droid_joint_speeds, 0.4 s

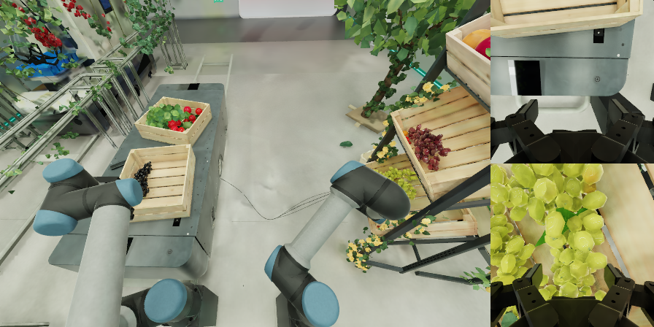R joints -226 -33 92 -196 -115 64, 572 -794 -5, 16 -77 -62, -80 26 -53, 75. L joints -162 -117 117 -90 -90 18, 241 471 311, -2 -1 -100, 2 -100 1, 85. Camera -53 -35 978, 65 4 -76, 3 -100 -3

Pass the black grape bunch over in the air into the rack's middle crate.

[0.15, -0.39, 0.42, 0.02, -0.11, 0.11, 0.12, 0.00, 0.00, 0.00, 0.00, 0.00, 0.00, 0.00]
